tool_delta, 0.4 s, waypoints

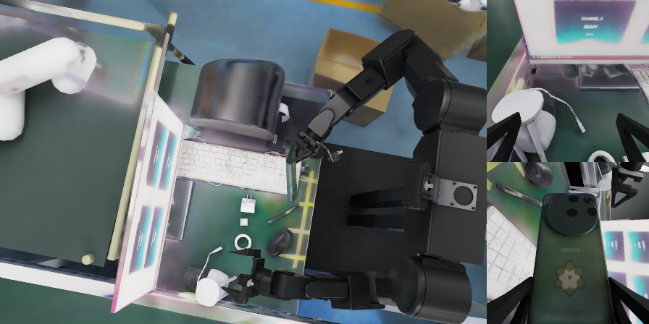R 162 1112 174, -60 36 -72, -36 -92 -16, 75. L -33 1069 -150, -89 42 16, 18 -1 98, 100. Camera 1260, 1 99 15, 100 -1 0

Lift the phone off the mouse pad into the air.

R496510524502504496459 L500500500500500500501
